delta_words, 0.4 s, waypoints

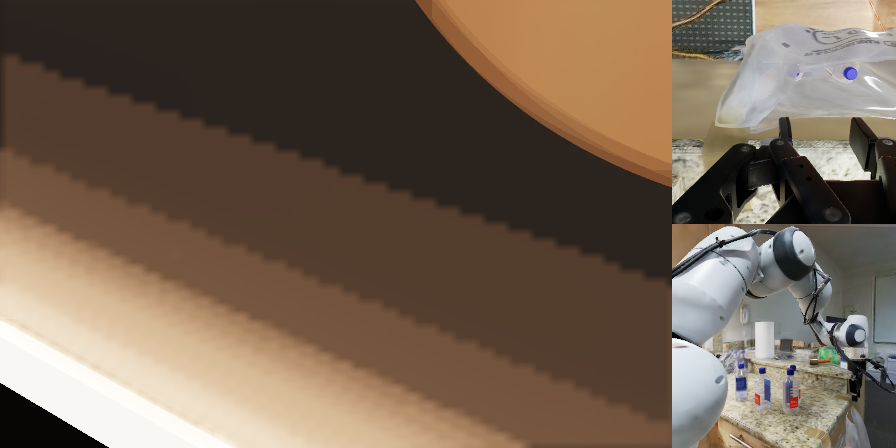R -102 685 1203, 0 100 0, 87 0 -50, 47. Camera 741, 0 63 78, 100 0 0

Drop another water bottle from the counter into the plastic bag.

R right 21 up 108 near 145 cw 1 open 9
